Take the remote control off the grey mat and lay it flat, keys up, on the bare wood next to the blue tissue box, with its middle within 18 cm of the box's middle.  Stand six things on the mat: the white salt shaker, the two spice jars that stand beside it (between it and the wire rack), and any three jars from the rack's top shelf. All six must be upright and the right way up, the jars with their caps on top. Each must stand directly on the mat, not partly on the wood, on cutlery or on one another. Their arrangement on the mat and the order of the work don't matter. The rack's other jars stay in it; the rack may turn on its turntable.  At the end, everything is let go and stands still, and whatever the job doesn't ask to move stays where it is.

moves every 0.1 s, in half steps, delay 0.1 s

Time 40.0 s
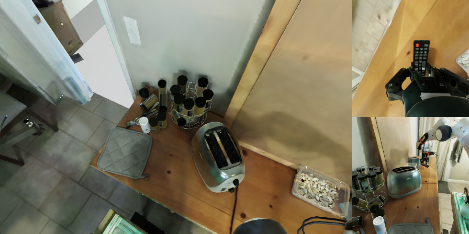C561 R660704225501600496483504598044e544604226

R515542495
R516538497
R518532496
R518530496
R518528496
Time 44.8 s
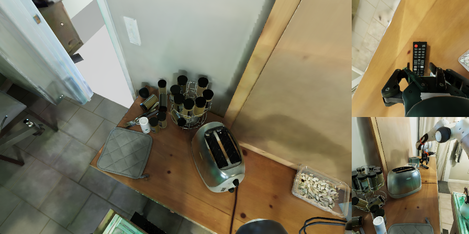C561 R662705224500600495483505598067e546606225

hold
hold
hold
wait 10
R474470504
R451440510
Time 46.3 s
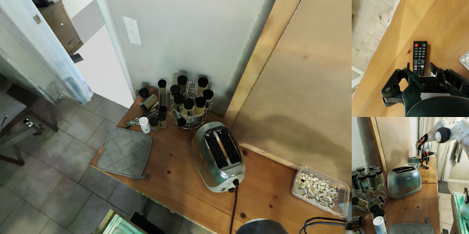C561 R662705224501600494483506598067e545606225

R419438516
R391448522
R374464521
R368480521504498501500
R369488518506498498500
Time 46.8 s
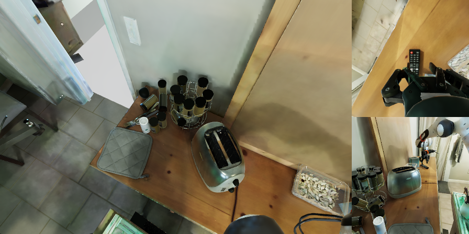C561 R652697227499600493483507598067e538596227

R369490518505498496500
R367490519505498496500
R368488521505498496500
R368486523505498496500
R368486523505498496500
